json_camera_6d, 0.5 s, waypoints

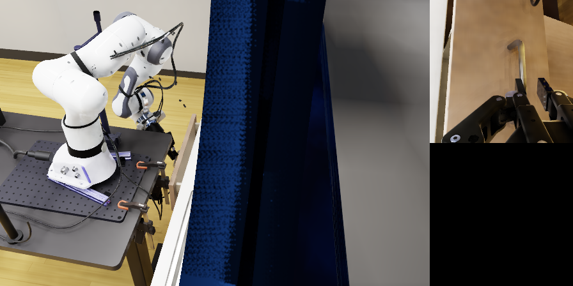R -176 54 1656, 63 74 -23, -47 60 65, 22. Camera 1223, 0 -74 -68
{"arm": {"position": [-0.176, 0.054, 1.656], "rotation": [-0.616, 0.305, -0.726, -0.467, 0.601, 0.649], "gripper": 0.022}}

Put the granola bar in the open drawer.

{"arm": {"position": [-0.177, -0.023, 1.636], "rotation": [-0.566, 0.252, -0.785, -0.604, 0.521, 0.603], "gripper": 0.022}}
